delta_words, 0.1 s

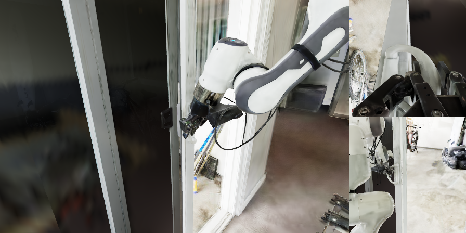R 47 283 571, -29 90 33, -75 0 -66, 26. Camera 539, -1 35 94, 100 2 0

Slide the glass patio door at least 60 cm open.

R left 64 near 63 tipnear 1 tipleft 3 close 26
